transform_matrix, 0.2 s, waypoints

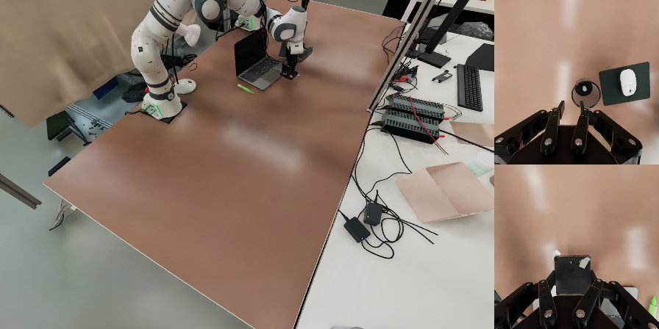R 488 16 57, 0 3 -100, -19 -98 -3, 72. L 352 586 166, -1 0 -100, 6 -100 0, 36. Camera 849 -1167 878, -28 49 -83, 88 47 -2
right matrix: 0.981 -0.192 -0.002 0.488 -0.192 -0.981 0.027 0.016 -0.007 -0.026 -1.000 0.057; gripper: 0.072
left matrix: 0.998 0.056 -0.011 0.352 0.056 -0.998 0.003 0.586 -0.011 -0.004 -1.000 0.166; gripper: 0.036

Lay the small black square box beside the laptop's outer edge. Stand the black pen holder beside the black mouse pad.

right matrix: 0.977 -0.213 -0.001 0.500 -0.213 -0.977 0.003 0.014 -0.002 -0.002 -1.000 0.014; gripper: 0.032
left matrix: 0.998 0.057 -0.004 0.352 0.057 -0.998 -0.003 0.586 -0.004 0.003 -1.000 0.170
